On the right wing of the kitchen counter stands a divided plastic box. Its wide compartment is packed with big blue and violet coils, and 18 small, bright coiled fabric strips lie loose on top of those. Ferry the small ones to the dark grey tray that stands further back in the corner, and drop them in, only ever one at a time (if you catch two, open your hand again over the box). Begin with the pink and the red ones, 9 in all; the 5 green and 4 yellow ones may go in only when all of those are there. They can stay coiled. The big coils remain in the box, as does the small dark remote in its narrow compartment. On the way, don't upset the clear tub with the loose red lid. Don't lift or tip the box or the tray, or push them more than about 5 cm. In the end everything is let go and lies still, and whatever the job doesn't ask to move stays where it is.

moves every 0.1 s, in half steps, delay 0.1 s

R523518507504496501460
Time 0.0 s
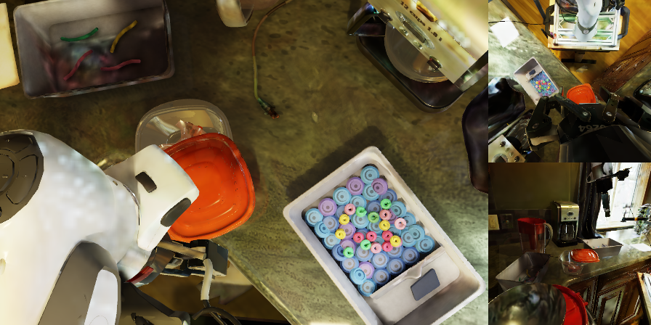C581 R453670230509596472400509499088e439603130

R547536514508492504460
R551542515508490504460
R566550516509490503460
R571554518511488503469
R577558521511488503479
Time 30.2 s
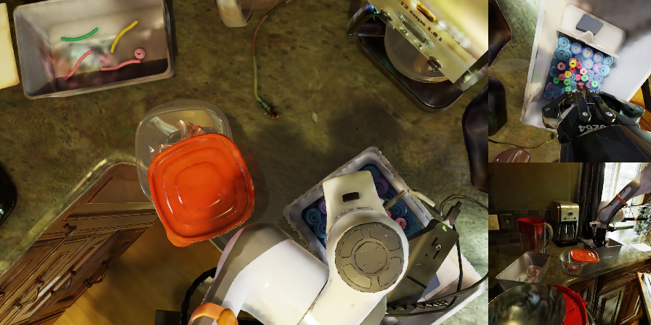C581 R506738239500600501447501416013e451606157

R450366527
R459402516496504499490
R475438500495506497490
R493468485493506498490
R501482478493506498490
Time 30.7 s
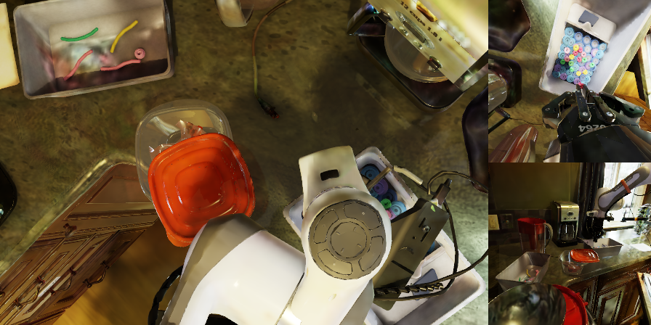C581 R500722246499600503447502415013e448604149

R503484478493506498490
R504482480493506498490
R503482484495504497490
R503484489
R502488493
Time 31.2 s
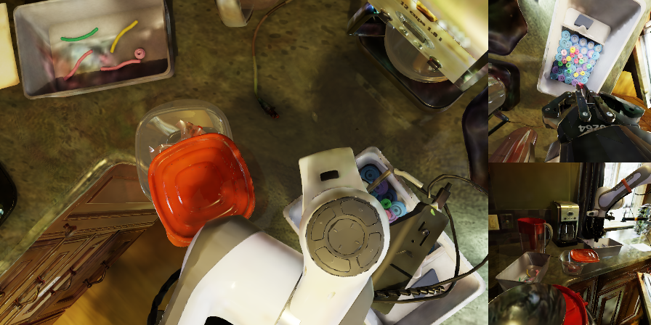C581 R500721244500600500445500416013e448604148

R501494496
hold
R498504501
R498506501
R498506501
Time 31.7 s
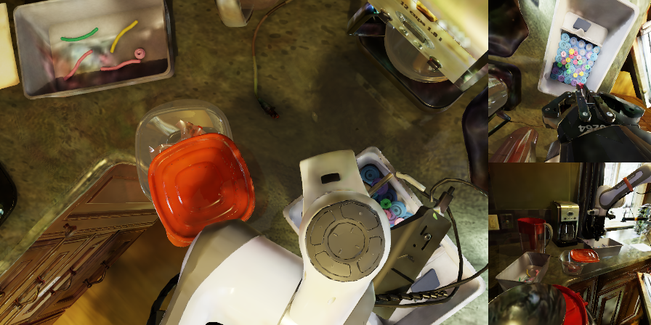C581 R500719243500600500445500417013e448603147

R500506500
R500506500
R500506500
R500504500
R500504500
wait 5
R480490523
R459480541
R453476547
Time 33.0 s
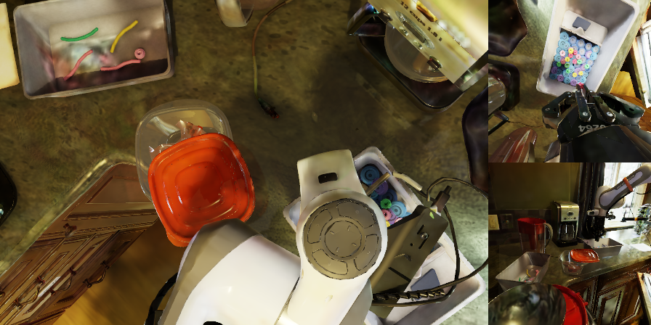C581 R499719243500600499445500416013e448603147

R442478559
R435482564
R430486568
R425492571
R423494574
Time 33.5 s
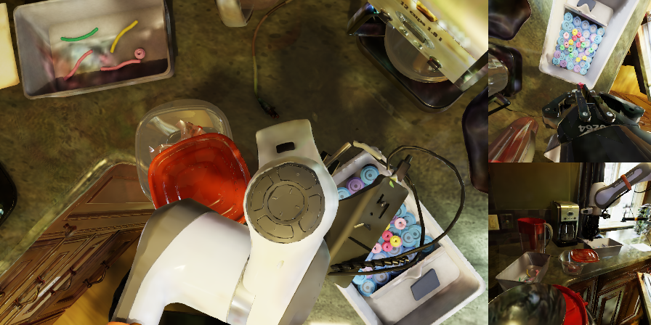C581 R488717253502600501446502416013e446604150

R423496574497502505490
R423496574497502505490
R423496574497502505490
R423496574497502505490
R422496575496502506490
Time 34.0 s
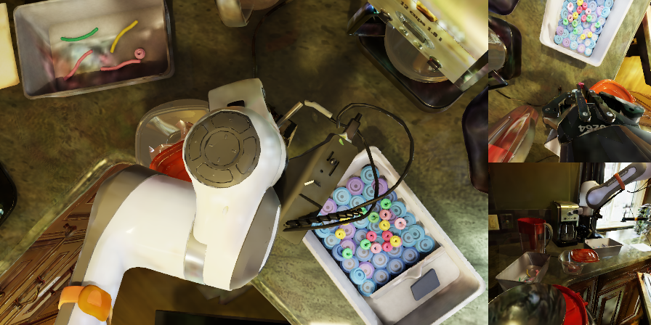C581 R474716266502600502446503416013e445605157

R422496575496502506490
R422496577496502506490
R422496577497504505490
R422496577497504505490
R422496575495502504490
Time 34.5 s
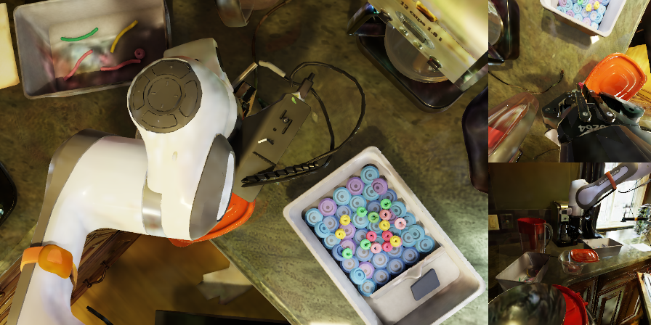C581 R460717278502600502446503416013e443607166

R420496575495502504490
R420496577495502504490
R420496577
R421496579
R421496579
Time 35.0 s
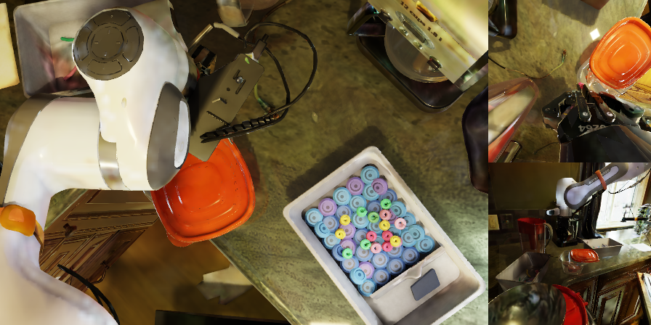C581 R446716290502600501446502416013e441611175

R421496579
R420498577
R420498577
R420498577
R421502579
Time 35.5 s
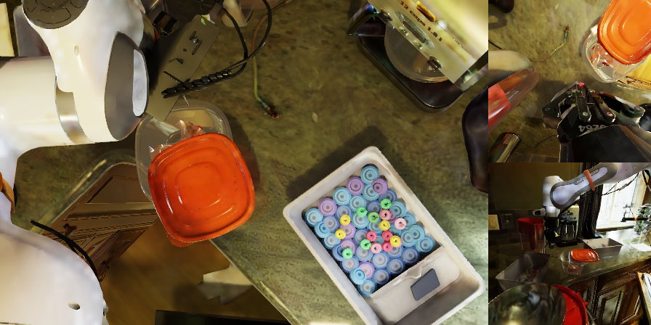C581 R433717302501600501445502416013e438617185

R421508579
R421514579
R427534573
R434550566
R444558559
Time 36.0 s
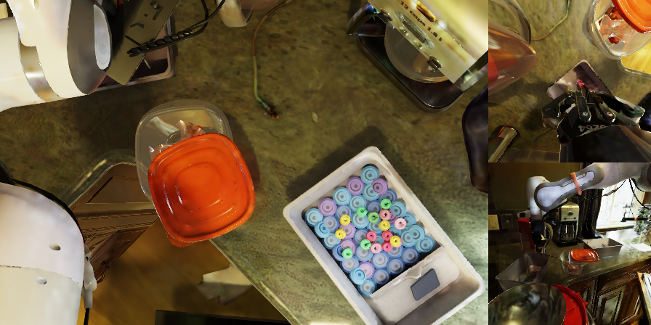C581 R419720314500600501445501416013e434627196

R460546545
R473542532
R480536523
R485532518
R484530516
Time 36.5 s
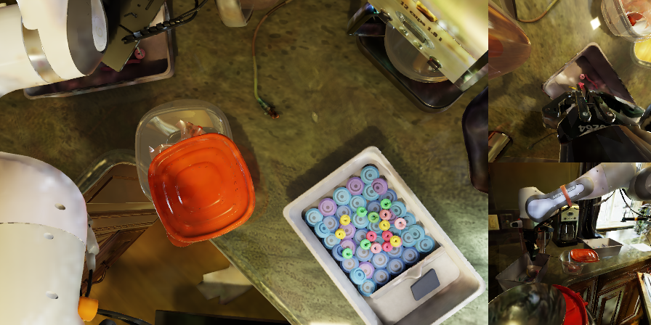C581 R414730319500600499445499417013e431635203

R485526518
R485520518
R485518520
R485512520
R487512517504500499523
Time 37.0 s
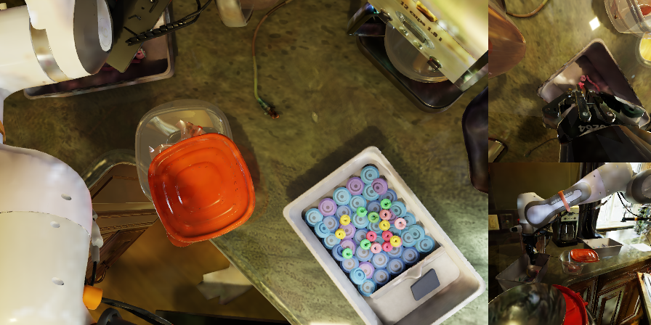C581 R414735319500600498445498417013e431638205

R487512517504500499523
R487512517504500499523
R487508517504498499514
R486504515504498499505
R486500515
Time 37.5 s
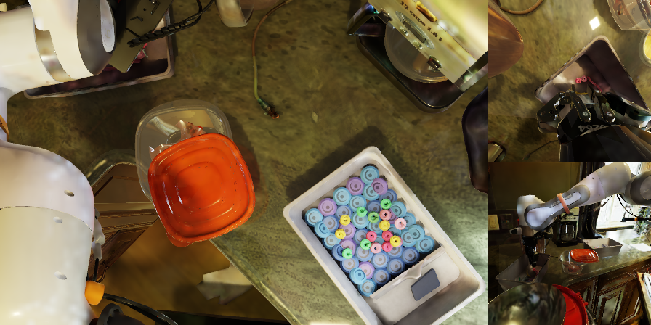C581 R414738320500600498445498417036e431639206

R489498516
R489498516
R489498516
R492500513
R495502510
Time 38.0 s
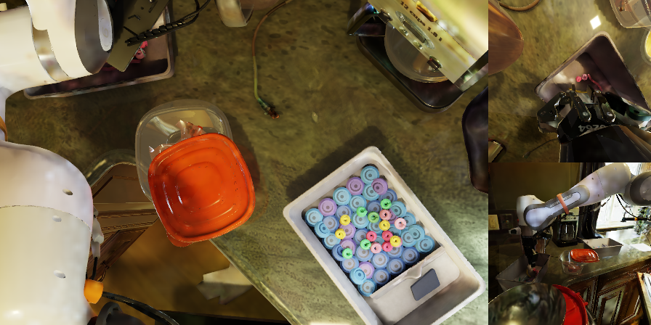C581 R412738321499600499445499416036e431639206

R502502506
R505500503
R504500501
hold
hold
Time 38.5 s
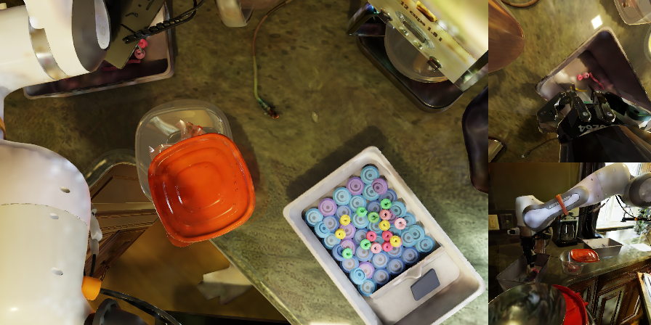C581 R412738322500600500445500416036e430640207

hold
hold
R506458494500500500486
R511416490500500500486
R530386471500514500489
R549368446498526501500
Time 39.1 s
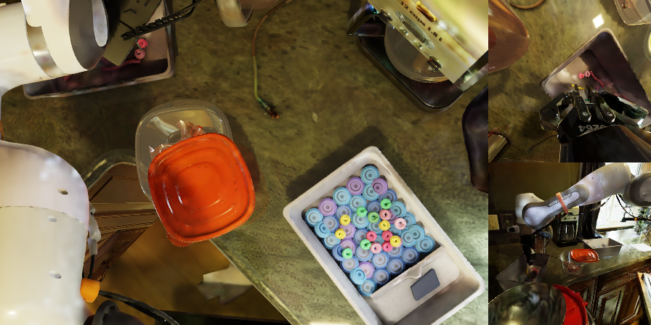C581 R413733323500600502445501417022e430639206

R565392423494534502500
R574426406492536503500
R575460395491534503500
R573484389491534505500
R569494391494534506500
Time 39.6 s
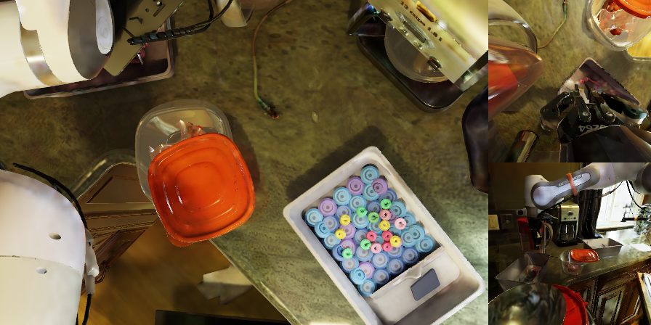C581 R425717317503600502429504429021e434628197

R566498394496534508500
R565498396498534507500
R563496399499534509500
R562496401501534508500
R563496403501534508500
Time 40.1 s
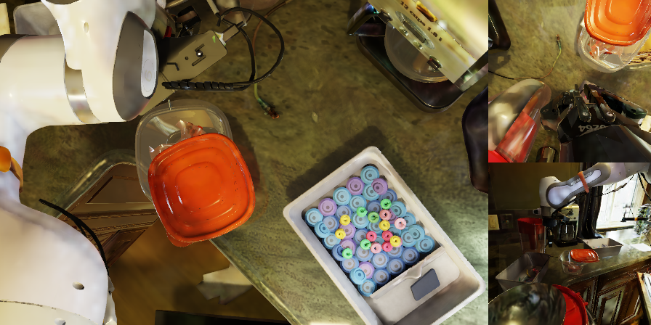C581 R441717304503600500416503446021e438619188

R563496403501534508500
R561498404501534508500
R561498406503534508500
R562498408503534508500
R561498410503534508500
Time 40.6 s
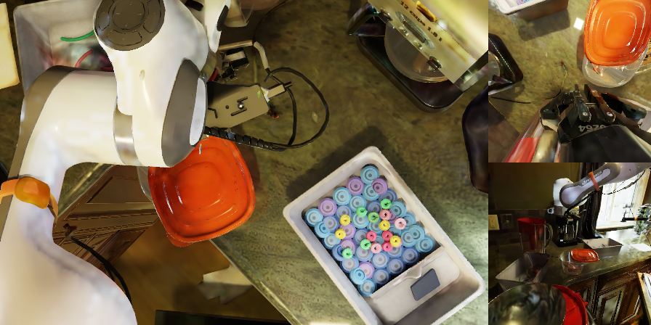C581 R456716292503600499406503465021e441613179

R561498412503534508500
R562498414503534508500
R561498417502534506500
R561498417502534506500
R561498418502534506500
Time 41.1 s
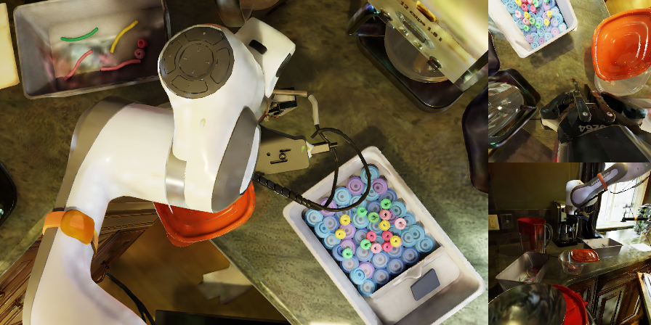C581 R472716281503600499401503486021e444609171

R562498420502534506500
R562500420502532506500
R562500420502532506500
R562500420501532504500
R561500423503534503500
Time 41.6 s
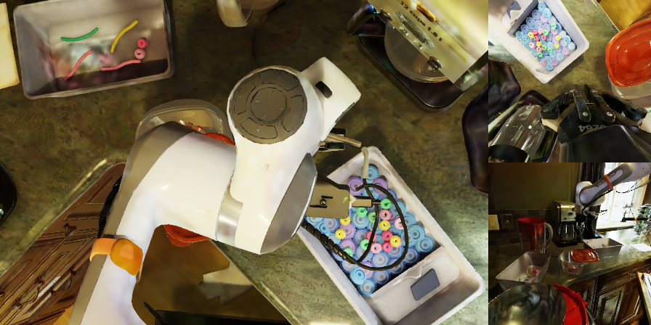C581 R487716270502600499400502508021e447607165

R561500423503534503500
R561500423503532503500
R563500422501532504500
R563500424501532502500
R562500427501532502500
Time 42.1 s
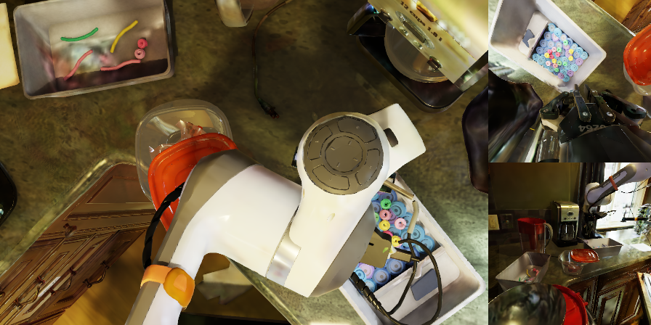C581 R503716260501600499404501530021e450606161

R560506427503532501500
R556512429503532501500
R551516432503530501500
R534514444501522504500
R521520455501514504500
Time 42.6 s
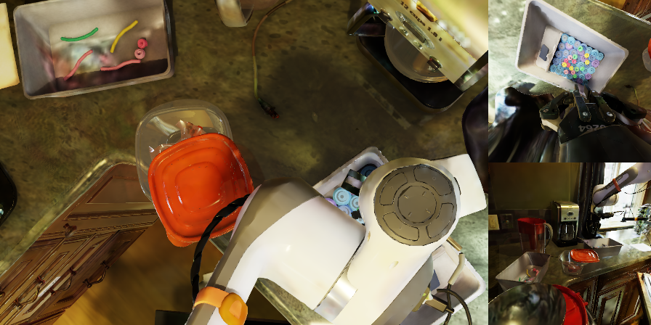C581 R518717249501600499413502548021e452606159

R509526465501506504500
R503532472
R503536476
R501534478
R500530481
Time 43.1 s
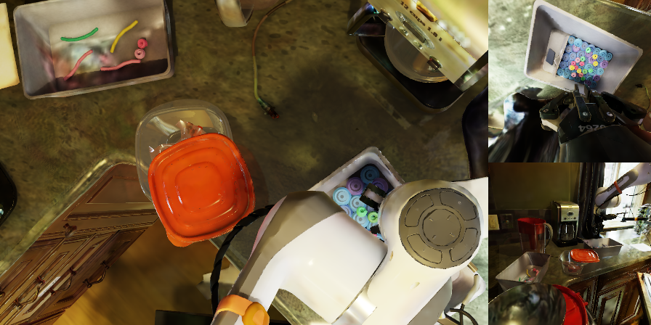C581 R523720245502600499415502553021e453606159

R500528481
R498526482504496505500
R498524482504496505500
R495522485504496505500
R491518486502496506500
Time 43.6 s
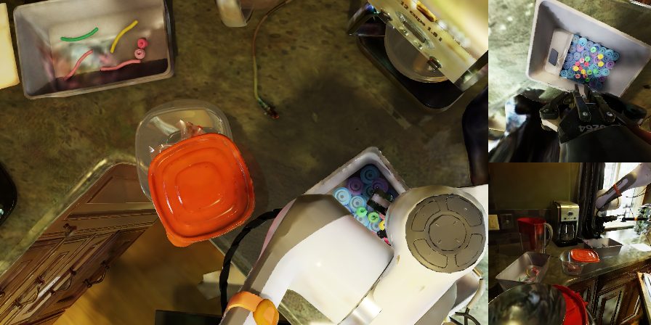C581 R525723243503600499416503554021e454607160

R488514489502496506500
R486512490503496508500
R486510490504496507500
R487510492504496507500
R489508491504498505500
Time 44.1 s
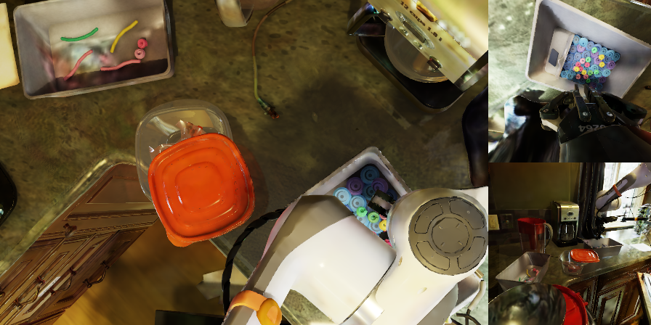C581 R525724243502600499415502553021e454607161

R491504492
R491500497
R492496501
R494494500
R496494499
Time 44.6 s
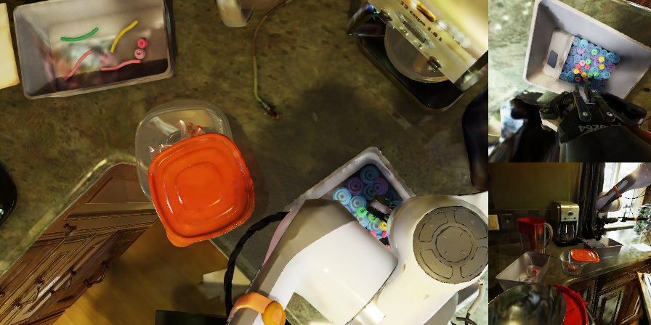C581 R524726242500600500415500553021e454607160

R497496499
hold
hold
hold
hold
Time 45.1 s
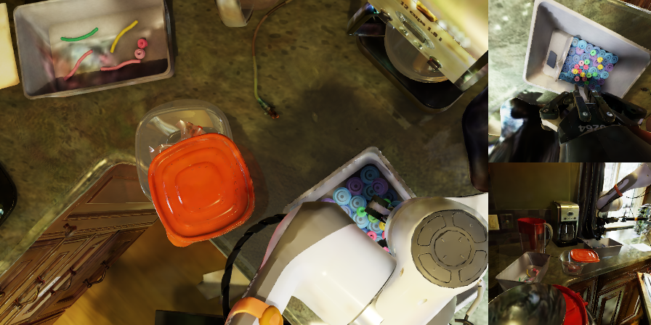C581 R524725242500600501415499552021e454607160

hold
R501530502497506499500
R501560502497512499500
R501572502497516499500
R506584504497514499500
R511584507497510499500
R511570507497506499500
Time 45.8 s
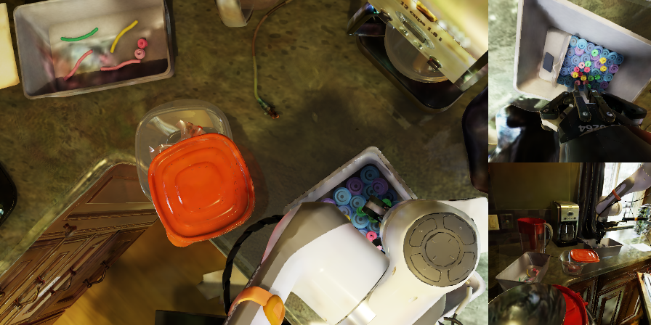C581 R523734241500600501417499556021e455608163

R510556505
R508534504
R508520504
R506510504
R506506504
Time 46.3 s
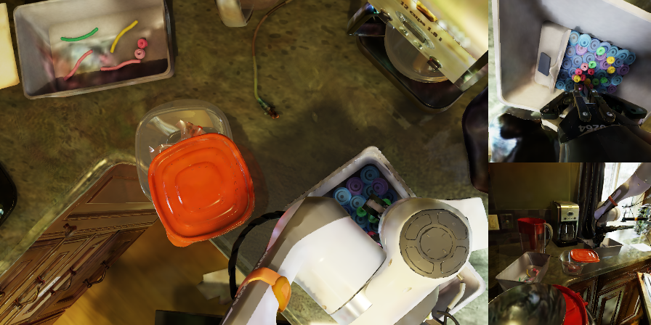C581 R523742241500600500419500558021e456610168

R506506504
R506506504
R506506504
R506506504
R506512504
R506520506
R506516504
R504512505
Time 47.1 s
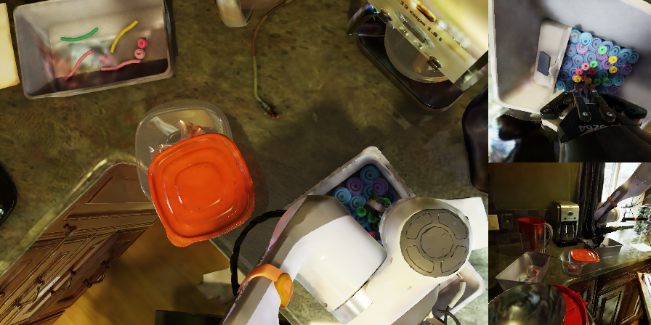C581 R524743242500600501418500558021e457610169

R505508503498500501478
R504508501498500501478
R504508501498500501481
R506508498498502501483
R506508498498502501484
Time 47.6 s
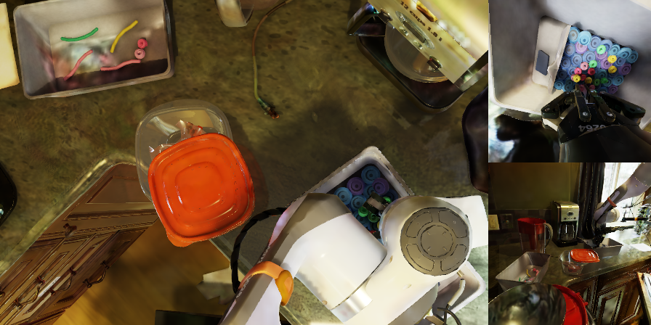C581 R524743242500600501418499558016e457611170

R506508498497500499484
R506508498
R506508498
R506508498
R506508498
R504470499
R504432499
R491398503
R473372503
R446364508
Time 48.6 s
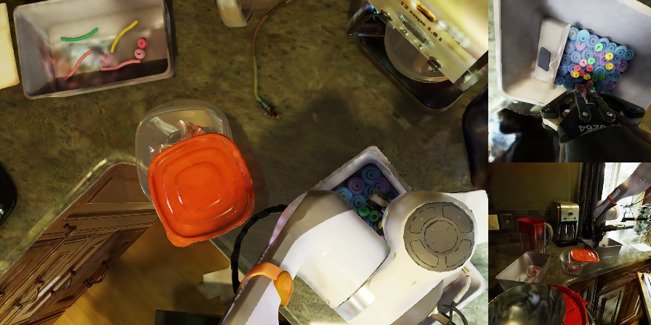C581 R525738244501600501418500557016e456610168

R422368511
R432406504496504501490
R451442493496504501490
R475470481494506500490
R488484477494506500490
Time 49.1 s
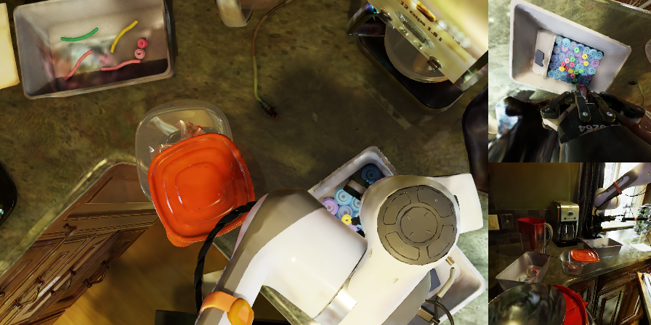C581 R516721249500600503417498556016e452606158

R488488477494506500490
R489486478494504500490
R490486482
R492486488
R493490492
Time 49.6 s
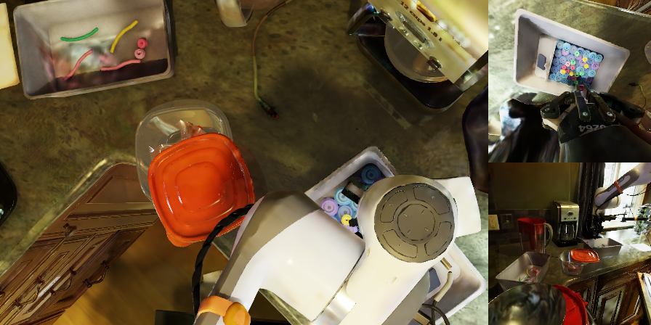C581 R516720247500600500418500558016e452606157

R494496496
R497502497
R497504499
R500504500
R501502502
